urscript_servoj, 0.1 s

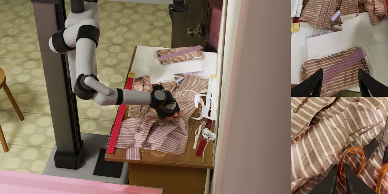R joints -32 65 -39 -104 -3 -17 -82, 431 -208 26, -25 35 -90, 82 57 -1, 12. L joints -73 81 -73 -91 42 -9 -73, 444 295 195, 5 -64 -77, -100 -8 0, 51. Torso joints 529. Base. Camera 592 -1773 1453, -11 76 -64, 99 15 0
servoj([-0.5563, 1.1344, -0.6776, -1.8129, -0.0519, -0.3018, -1.4290]) # right
rq_move(222) # right
servoj([-1.2663, 1.4123, -1.2812, -1.5846, 0.7280, -0.1612, -1.2668]) # left
rq_move(111) # left
set_torso([0.529])
set_base([0.000, 0.000, 0.0000])

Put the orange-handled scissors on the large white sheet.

servoj([-0.5582, 1.1330, -0.6808, -1.8102, -0.0529, -0.3031, -1.4269]) # right
rq_move(226) # right
rq_move(109) # left
set_base([0.000, 0.000, -0.0003])
